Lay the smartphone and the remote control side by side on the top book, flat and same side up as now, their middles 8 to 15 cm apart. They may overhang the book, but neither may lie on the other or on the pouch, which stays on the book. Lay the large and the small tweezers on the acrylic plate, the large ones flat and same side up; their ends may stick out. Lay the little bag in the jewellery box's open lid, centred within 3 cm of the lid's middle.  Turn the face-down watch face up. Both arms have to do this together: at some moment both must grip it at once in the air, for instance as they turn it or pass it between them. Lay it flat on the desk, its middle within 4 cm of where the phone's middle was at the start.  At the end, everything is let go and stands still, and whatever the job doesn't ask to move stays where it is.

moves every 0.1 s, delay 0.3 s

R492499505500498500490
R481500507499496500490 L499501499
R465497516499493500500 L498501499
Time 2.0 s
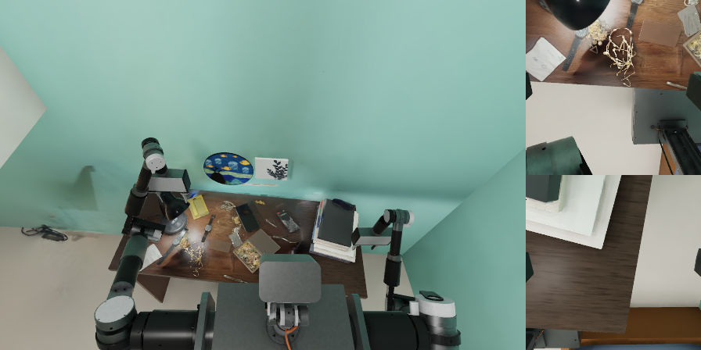C552 R624790374500600500600500502082e633775312 L421721392500600499600500496082e388722363

R451496525499490500500
R444495529499489501500
R441495529499488501500
R439497531500488500500
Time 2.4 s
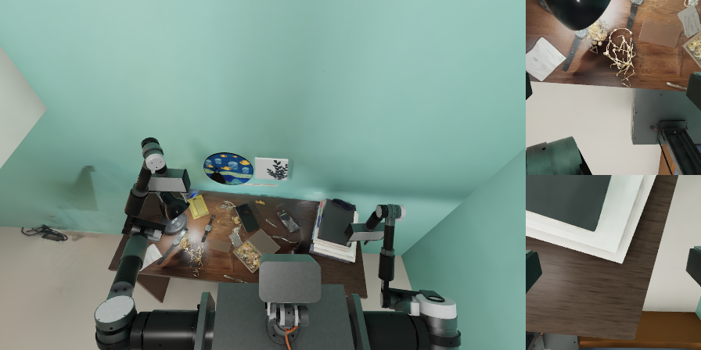C552 R612788382500600501599499510073e627773319 L421721392500600499600500497082e388722363

R440499530500488500500
R440500530499487500500
R441501529499488500500
R441504529499488500500
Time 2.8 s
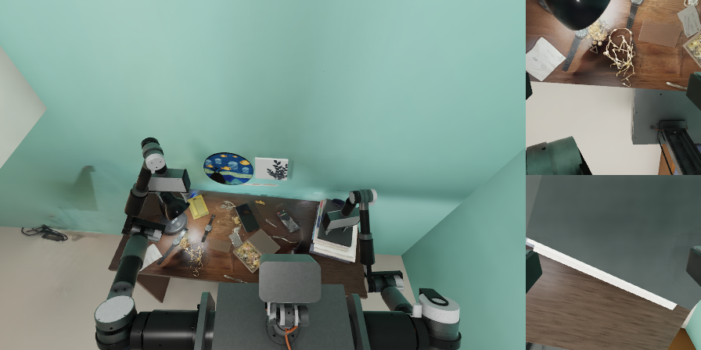C552 R588787396500600502597500526073e613767332 L421721392500600499600500496082e388722363

R443509527499488499500
R443513528499488499500
R443518527499488500500
R453519521499490500500
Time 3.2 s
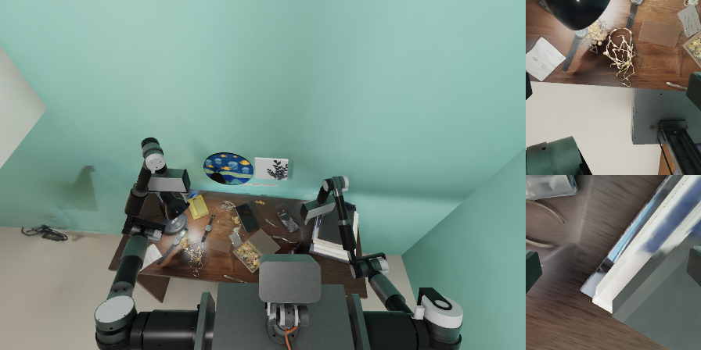C552 R565788411500600502591499541073e599758342 L421721392500600499600500496082e388722363

R461520516499492499500
R476516508499495499500
R490511500498497499500
R496506497
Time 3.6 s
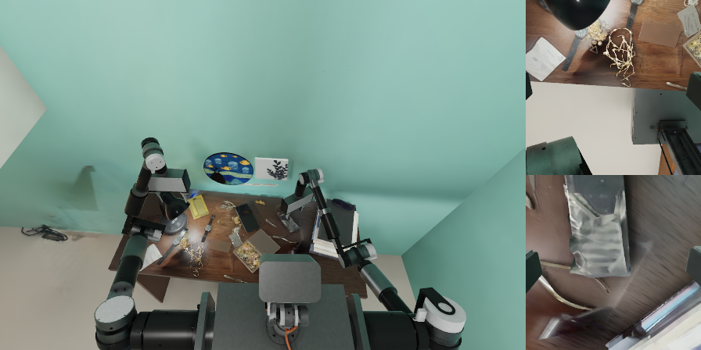C552 R545796423499600502584499553073e589749348 L421721392500600499600500496082e388722363

R498503496
R498502496
R498503496
R498503496
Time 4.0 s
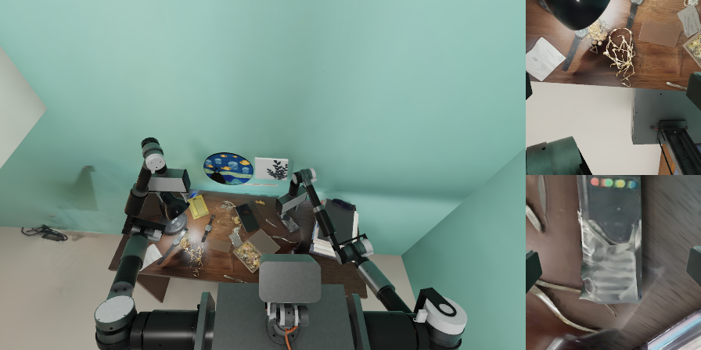C552 R543798424500600501583499555073e586746349 L421721392500600499600500496082e388722363

R499501498
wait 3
R501505499
R501510498
R503521497
R504528496500499500500
